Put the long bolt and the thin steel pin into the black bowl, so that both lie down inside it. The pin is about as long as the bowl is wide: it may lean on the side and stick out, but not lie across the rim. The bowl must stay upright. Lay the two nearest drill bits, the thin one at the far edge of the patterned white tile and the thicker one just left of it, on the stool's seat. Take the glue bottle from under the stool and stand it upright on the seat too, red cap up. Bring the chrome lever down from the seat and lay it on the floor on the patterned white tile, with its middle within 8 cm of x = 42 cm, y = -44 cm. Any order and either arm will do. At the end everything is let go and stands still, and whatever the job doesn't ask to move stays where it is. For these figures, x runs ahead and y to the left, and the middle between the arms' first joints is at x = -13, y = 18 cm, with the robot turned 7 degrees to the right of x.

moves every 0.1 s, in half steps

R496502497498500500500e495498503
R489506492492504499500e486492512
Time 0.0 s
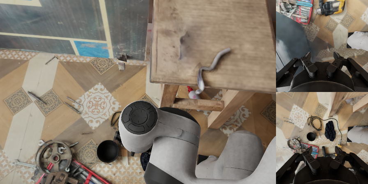C566 R499686279498600499597502474085e616603252 L468686143496600498597503474085e586604115

R474514483484508497500e467482527
R458526475474514496500e440472543
R437540463465522492500e409460560
R418554460460530487500e375452568
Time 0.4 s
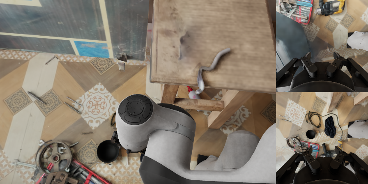C566 R496688276498599488595498468085e611601256 L468686143496600498597503474085e586604115

R403572463459536481500e342452572
R392588469460544475500e314456568
R384606478465550470500e292468556
R382622490471556467500e275482537
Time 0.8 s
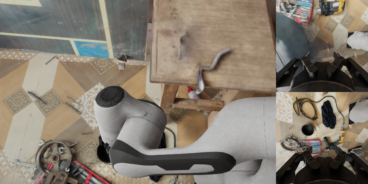C566 R484699272502595468585481450085e591596265 L468686143496600498597503474085e586604115

R381638506480560464500e266502515
R385650523490564464500e266520493
R390658540500566465500e269540473
R395660555510566467500e281558455
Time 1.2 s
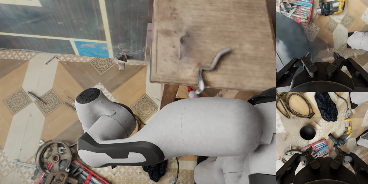C566 R471716273506592460565466432085e565597266 L468686143496600498597503474085e586604115

R401656570519566471500e294574433
R400646588533564475500e309588407
R402628597541556483500e330600392
R406606598544548489500e355606386
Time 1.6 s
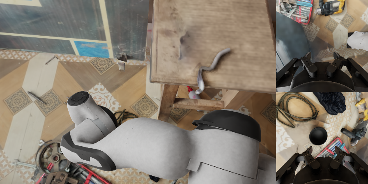C566 R458738285506595469531469410085e538607256 L468686143496600498597503474085e586604115

R409582594546540494500e379608386
R414558589545534499500e403604392
R418538577544528503500e425598402
R426524565540522505500e444586413
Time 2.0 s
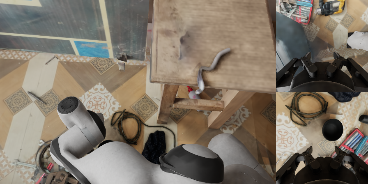C566 R447746297503599488515487402085e524620242 L468686143496600498597503474085e586604115

R439514548532516505500e459572428
R456510533523510506500e473554447
R472508522515508505500e482538464
R485508516510506504500
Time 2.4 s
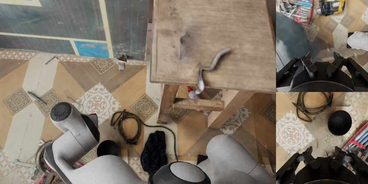C566 R441746301501600498511498401085e521626236 L468686143496600498597503474085e586604115

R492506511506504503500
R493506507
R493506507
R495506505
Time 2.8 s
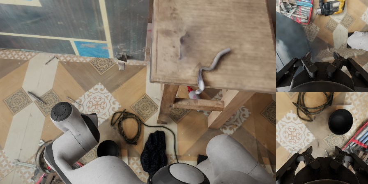C566 R441746302500600499509499400085e520627235 L468686143496600498597503474085e586604115

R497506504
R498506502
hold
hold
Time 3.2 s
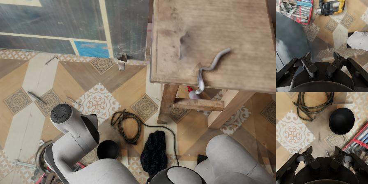C566 R440747302500600500509500400085e520628234 L468686143496600498597503474085e586604115

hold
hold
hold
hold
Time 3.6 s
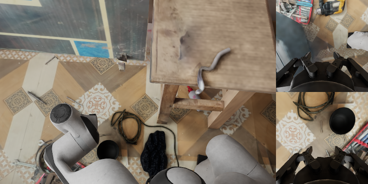C566 R440747302500600501509501400085e520628234 L468686143496600498597503474085e586604115

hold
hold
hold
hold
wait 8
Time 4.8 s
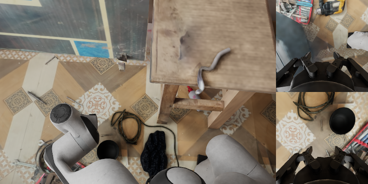C566 R440747302500600501509501400085e520628234 L468686143496600498597503474085e586604115

R506500499500500490460
R510502500500498478460
R520504503503498460460
R524506516509496445460
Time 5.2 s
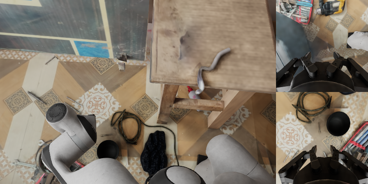C566 R442747300509600497511496401048e518630235 L468686143496600498597503474085e586604115

R524512526515496434472
R523518532520496428482
R522526536523494425500
R522528536525494423500
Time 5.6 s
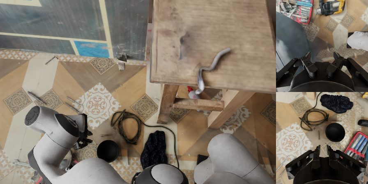C566 R447746300540592499512494401025e511639238 L468686143496600498597503474085e586604115

R522532538524494429500
R522532538524494433500
R520536538521494449500
R519536534519494463500
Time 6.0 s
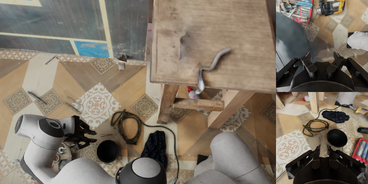C566 R450751302564577504513494401025e504654243 L468686143496600498597503474085e586604115

R511524530518496477500
R508508524517498485500
R505496519514498488500
R504490515514500490500
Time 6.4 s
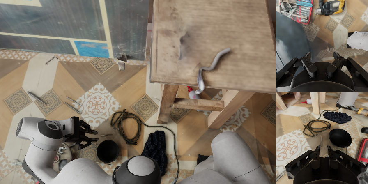C566 R451755303568573506514495401025e502659244 L468686143496600498597503474085e586604115

R505490517514500492500
R505492517514500492500
R506496515511500494500
R503502509507500495500
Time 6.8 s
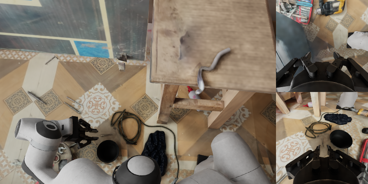C566 R451753304569572509514498401025e502660245 L468686143496600498597503474085e586604115

R501504504
R500504502
hold
hold
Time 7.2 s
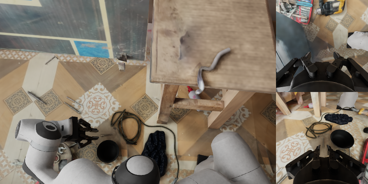C566 R452754305570570510514500401025e501661245 L468686143496600498597503474085e586604115

hold
hold
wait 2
R506508501500498500495
R508520503500498500495
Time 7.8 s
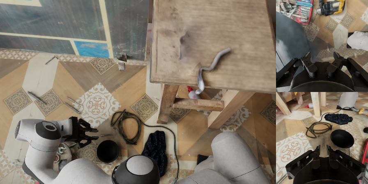C566 R451754305570570510514500401022e501661245 L468686143496600498597503474085e586604115

R515526505500498500495
R523532506
R525534508
R523532508
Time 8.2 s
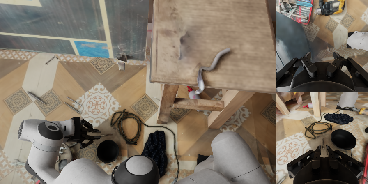C566 R454757305571569510514500401019e501662245 L468686143496600498597503474085e586604115

R519528505
R518524503
R516520503499496504500
R514520500499494504500
